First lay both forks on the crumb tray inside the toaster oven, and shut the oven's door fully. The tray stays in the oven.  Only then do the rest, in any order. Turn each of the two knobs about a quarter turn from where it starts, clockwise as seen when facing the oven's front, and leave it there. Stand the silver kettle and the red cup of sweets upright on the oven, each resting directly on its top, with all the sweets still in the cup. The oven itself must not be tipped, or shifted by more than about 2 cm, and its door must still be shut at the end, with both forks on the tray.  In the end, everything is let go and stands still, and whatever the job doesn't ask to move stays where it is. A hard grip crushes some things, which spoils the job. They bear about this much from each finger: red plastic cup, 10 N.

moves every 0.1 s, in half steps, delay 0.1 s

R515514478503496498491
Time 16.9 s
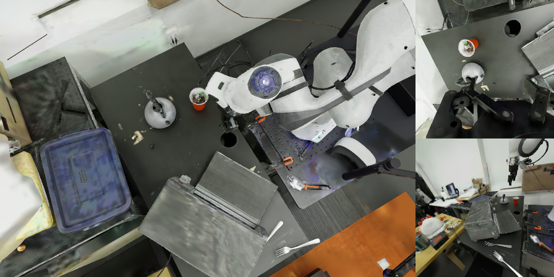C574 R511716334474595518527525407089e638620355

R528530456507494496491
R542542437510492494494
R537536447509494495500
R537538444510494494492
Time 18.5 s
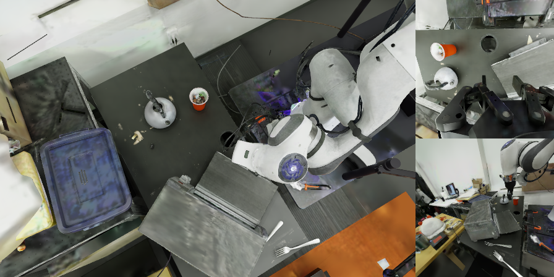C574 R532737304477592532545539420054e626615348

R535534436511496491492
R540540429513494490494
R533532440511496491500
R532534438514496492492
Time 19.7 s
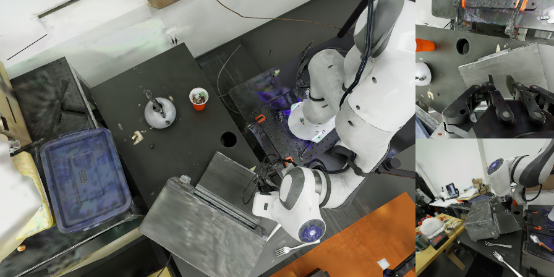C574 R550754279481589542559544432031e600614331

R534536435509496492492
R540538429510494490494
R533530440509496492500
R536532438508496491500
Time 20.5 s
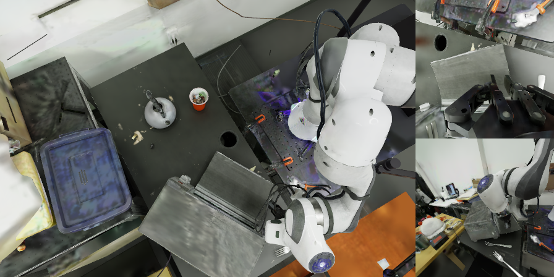C574 R563764262487589544568540439023e582621318

R540532436503496489500
R545534429502494487500
R534526442502496492500
R528530436503496494500
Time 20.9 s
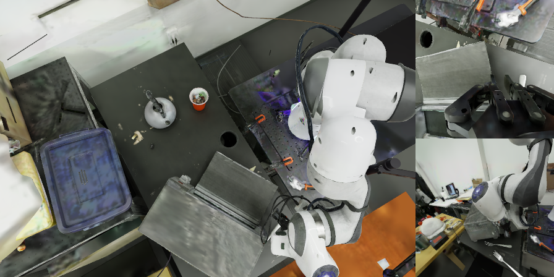C574 R570769254492590543572535441023e576626311

R523532427502498496500
R521536416502498496500
R514530432
R492532429505502504500
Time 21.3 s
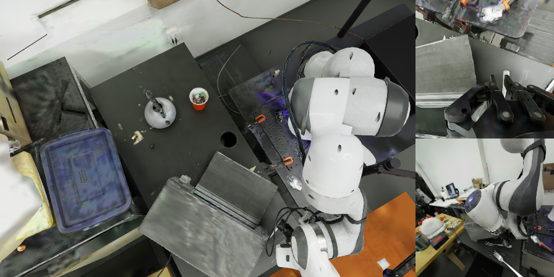C574 R576773244495591542575532442023e572632305

R471530425504504511500
R457530416503504514500
R463524431503504514500
R463520438503506514500
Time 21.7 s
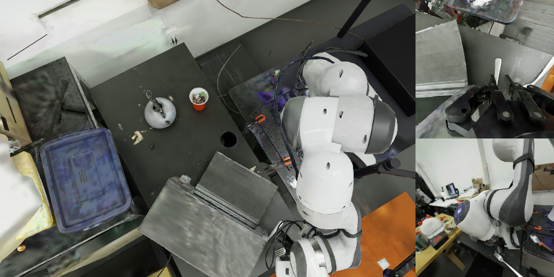C574 R574777234493590542574533441023e569638298

R461516448504506516500
R458510455504504516500
R460508458504504516500
R466506464505504513500
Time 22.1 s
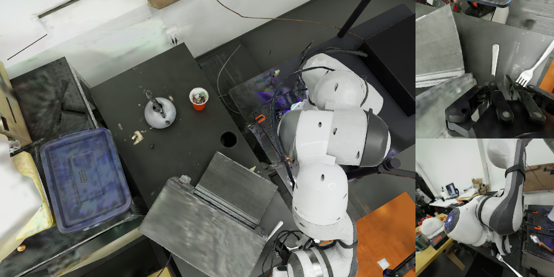C574 R570780228489590542571537440023e569644293

R470504471504504511500
R474504474504504511500
R473502476504502511500
R474502478504502511500
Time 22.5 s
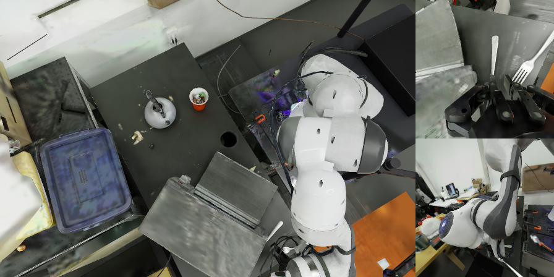C574 R567781224487589543569540439023e569647290

R476502479503502510500
R478500482503502510500
R481500488502502508500
R483498491504502507500
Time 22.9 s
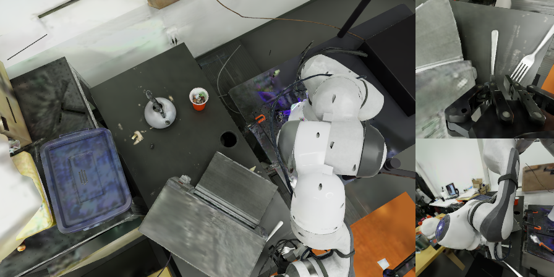C574 R566781222485589543567541439023e569648288

R485498495504502507500
R488496495504500507500
R488496495504500507500
R491496496
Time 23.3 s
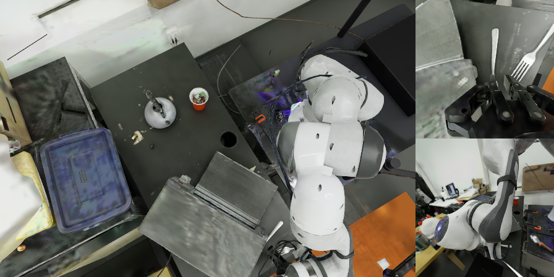C574 R565781221484588544567542439023e569649288

R494498497
R496500498
hold
hold
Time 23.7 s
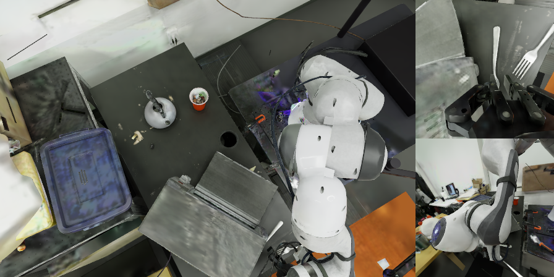C574 R564781221482588545566544439023e570650287

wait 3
R495518512
R491534521
R491538524
R493544525
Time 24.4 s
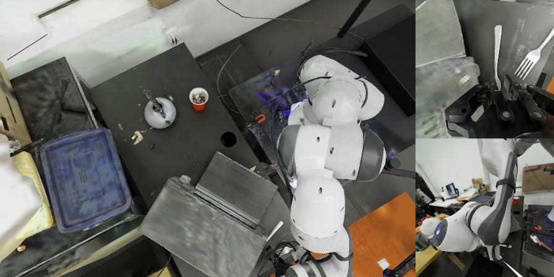C574 R563783222482587546565546440023e569651286

R497542520
R500536516494500497500
R502532515494500497500
R502524512494500497500
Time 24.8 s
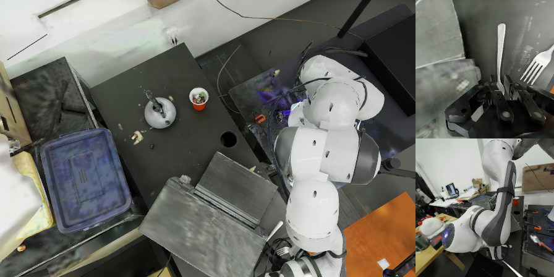C574 R561788225482586547565547440023e568653286

R501520511494500497500
R503520510494500497500
R503518510494500497490
R503518510494500497490
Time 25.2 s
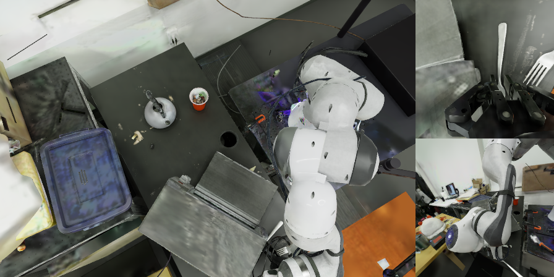C574 R561790226482586547565546440021e568654285

R502518508494500497493
R502516508494500497500
R504514507494500497500
R505510504494500497500
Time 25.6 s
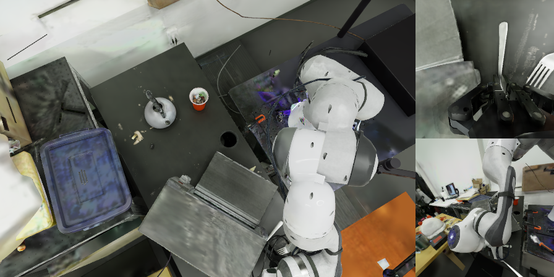C574 R560792227482586547565547440012e568654285

R505508504494500497500
R505508504494500497500
R505508504494500497500
R503504505495500499500
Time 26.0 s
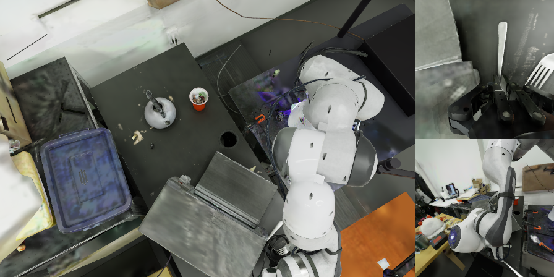C574 R561793227482587546566546440012e567654285

R500500504
R500498504
R500498504
R500498504
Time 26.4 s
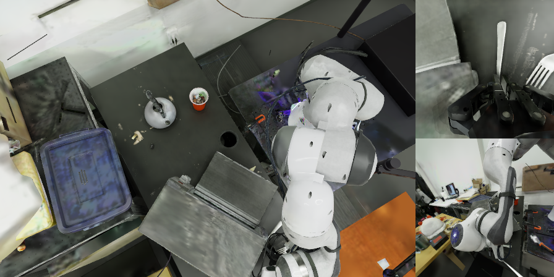C574 R561793227482588545566544439012e567654286

R502498503
hold
hold
hold
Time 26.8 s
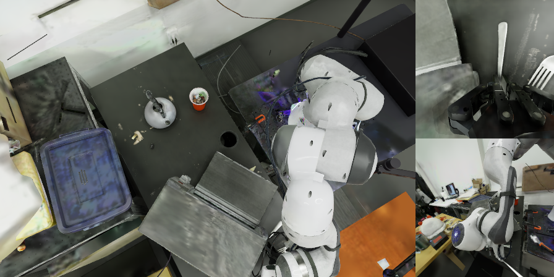C574 R561793228482588545566544439012e567653286

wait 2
R502498499500500500487
R501498497500500500487
R499498498500500500490
R499498498500502500495
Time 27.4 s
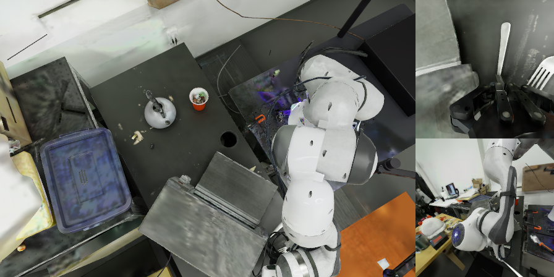C574 R561793228482588544566544439006e567653286

R499498498500502500495
R499498498500500500495
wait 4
R499472498
R499448498
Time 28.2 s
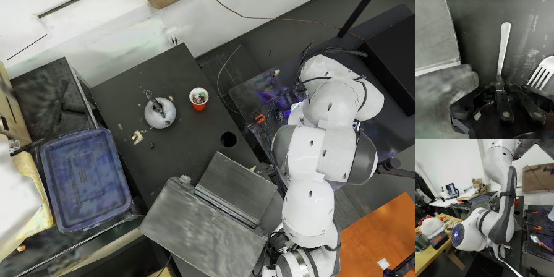C574 R561793228482588544566544439005e567652287

R500412500
R503386510
R528382546503496498495
R554388579502492496495
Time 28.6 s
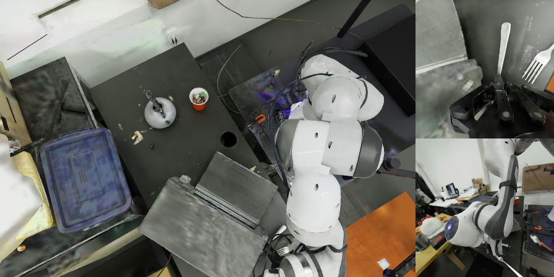C574 R561783225482589542565543437005e569647290

R569414601502490499495
R570436610502490499495
R566454603499490498495
R547470579497494499495
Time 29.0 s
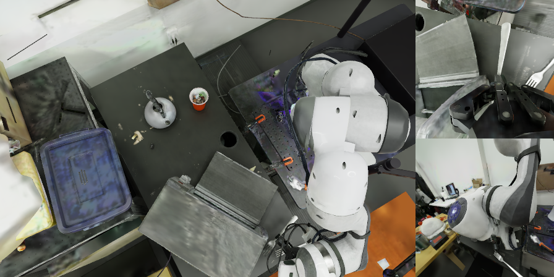C574 R570771235481588542568543440005e575635299

R543472575495496499495
R543472575494498497495
R550468580493498495495
R537472564494496497495
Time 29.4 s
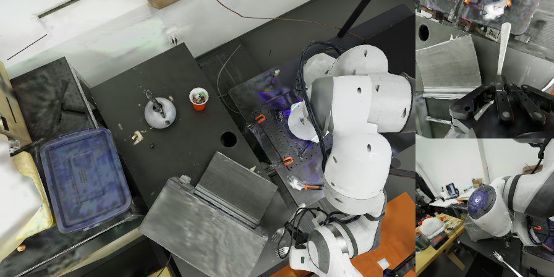C574 R578768246480589541569542441005e581627307

R519466570486500492495
R502464577480506486495
R492464578477508483495
R460466576471514482495
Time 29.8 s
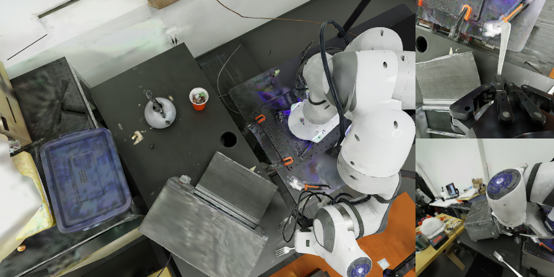C574 R583765256486592537570535438005e589620316

R437468568468518479495
R443476546473512485495
R430480535473514485495
R426486524471518482495
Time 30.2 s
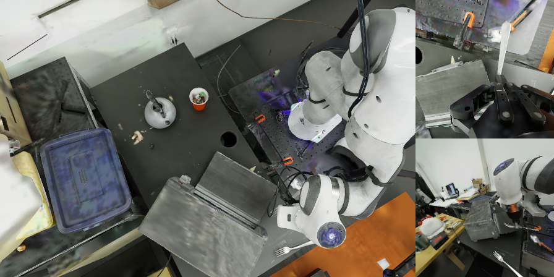C574 R576762265499597526566520427005e600614329

R441490513477514483495
R430494510473518481495
R424496509469522478495
R420498504464528477495
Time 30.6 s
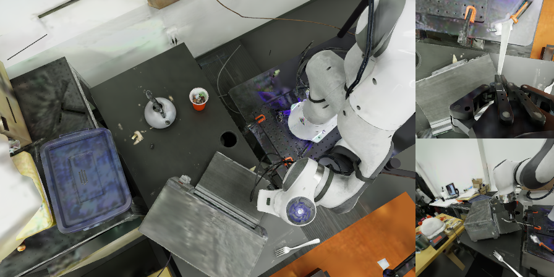C574 R566761269510599513559505419005e602613333

R412500504461530481495
R417504499461532483495
R421508494460532486495
R430512489461534488495
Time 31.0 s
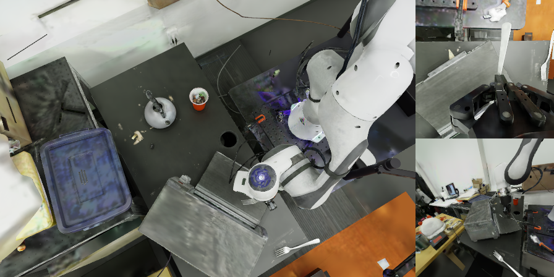C574 R554760270521597492543483411005e598613335

R430516487462534490495
R436520484461536492495
R435520479462536494495
R438522476462536498495
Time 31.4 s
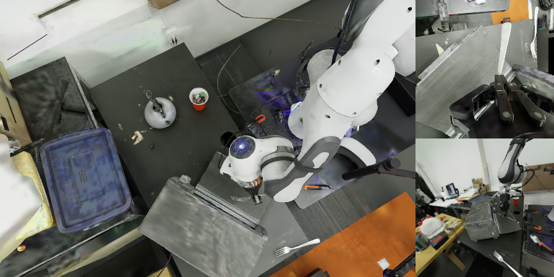C574 R545761270522592468524464410005e594614335

R436522472463536500495
R437522469463538500495
R436522468464538502495
R434522469463540503495
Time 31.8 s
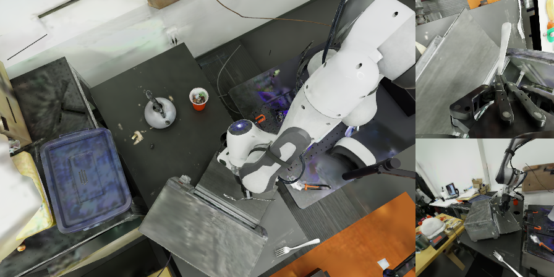C574 R539763268514584448505447415005e588615334

R435522466463540503495
R439522466463536503495
R442518466467532503495
R445516469471526502495
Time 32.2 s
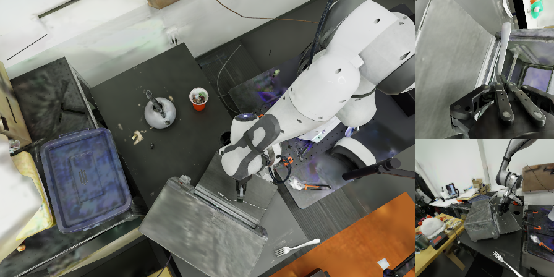C574 R533765265500575433489434426005e582617332

R456512475479518503495
R459510477481516504495
R461510476481516504495
R461510476481516504495
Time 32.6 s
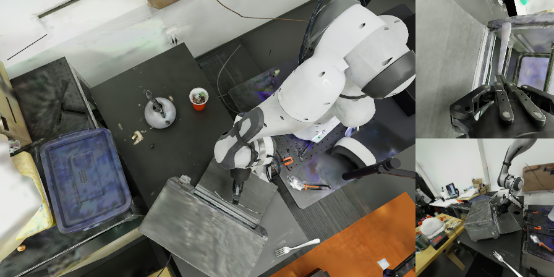C574 R529767264493568427481427434005e577618331

R460510479481518504495
R460512482481516504495
R466510485486512503495
R470510487490506503495
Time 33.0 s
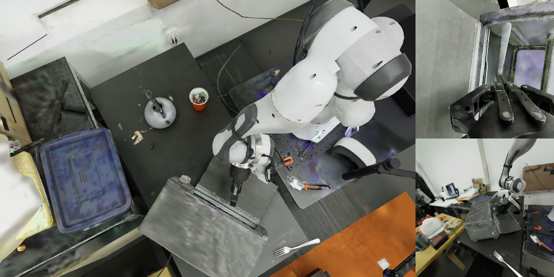C574 R527767262487563423477423441005e574620330

R473508490493504504495
R474504487495502503495
R477504488495502503495
R477504488495502503495
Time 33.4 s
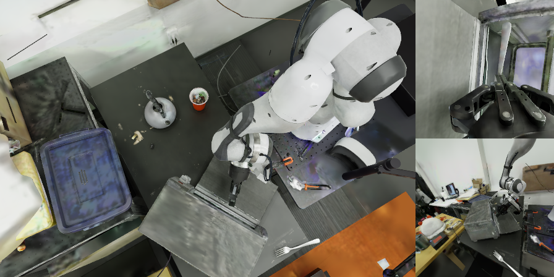C574 R526768262485561422476422443005e573620330

R481506490
R488508495
R495506499
hold
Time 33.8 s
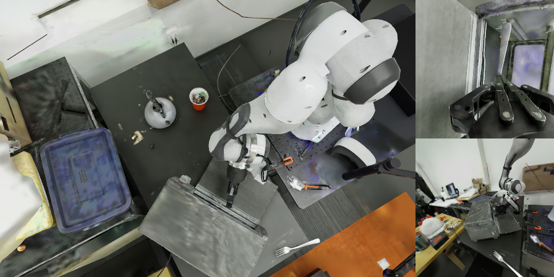C574 R524768261484560421476420445005e571621330

hold
R502496499
R502494499
R502494499
R503494501
R503494501
R503496501
R503496501
R503496501
R492502482499500503495
R484510463496500505495
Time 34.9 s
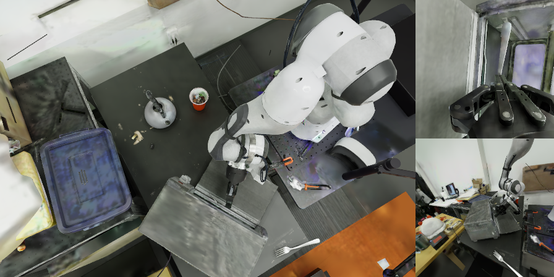C574 R523769260484559421476420445005e570622329

R476522449
R474536441
R477554444
R481562451504498495495
